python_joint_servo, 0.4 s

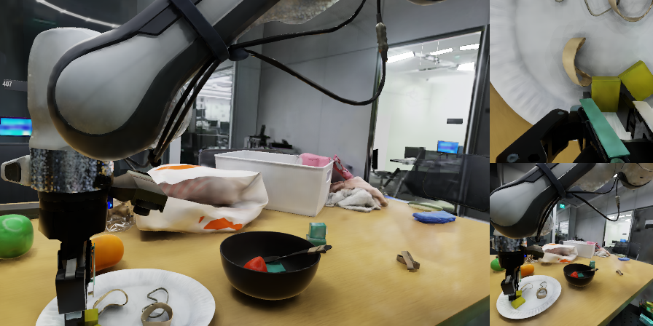R joints 22 15 11 -119 -6 134 -26, 484 318 21, -1 0 -100, -89 45 1, 26. Camera 97 478 279, 62 -77 -13, -77 -63 6
arm.servo_j([0.392, 0.266, 0.192, -2.078, -0.113, 2.342, -0.451])
arm.gripper.move(0.026)

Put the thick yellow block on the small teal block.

arm.servo_j([0.392, 0.266, 0.193, -2.069, -0.111, 2.334, -0.452])
arm.gripper.move(0.000)
